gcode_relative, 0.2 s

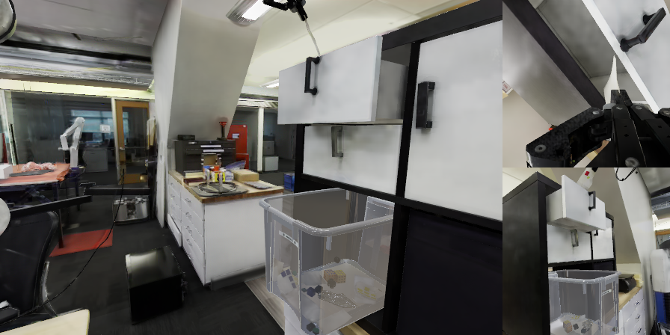R 638 30 821, 73 8 -67, -58 59 -56, 2. Camera 227 -454 542, 49 86 -15, 87 -49 2

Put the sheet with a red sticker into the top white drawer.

G91 G1 X13.9 Y-2.5 Z-11.1 A2.7 B0.8 C-3.1 S0.0
